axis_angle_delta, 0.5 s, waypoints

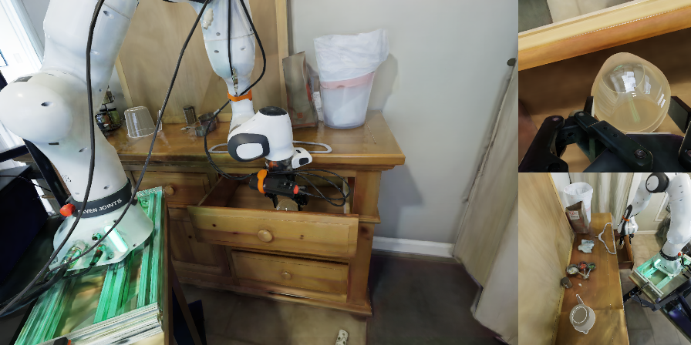R 466 51 -157, 10 8 -99, -67 74 0, 83. Camera 208 -583 347, 24 85 -46, 94 -32 -11

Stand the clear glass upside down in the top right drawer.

position: -0.1 0.0 0.1; rotation: -0.32 0.57 -0.76 0.2; gripper: 8.8
